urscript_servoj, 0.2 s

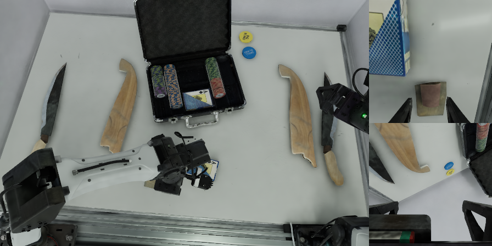R joints 2 61 52 -33 -7 28, 321 -368 226, 74 15 -66, 20 88 43, 95. L joints -67 119 86 -55 1 35, 158 39 43, 1 -3 -100, -98 21 -2, 48. Camera -5 7 851, 38 0 -92, 1 -100 0
servoj([0.0354, 1.0585, 0.9068, -0.5722, -0.1186, 0.4893]) # right
rq_move(0) # right
servoj([-1.1607, 2.0704, 1.4992, -0.9647, 0.0119, 0.6024]) # left
rq_move(126) # left

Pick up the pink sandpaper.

servoj([-1.1579, 2.0995, 1.4385, -0.8915, 0.0148, 0.5824]) # left
rq_move(127) # left
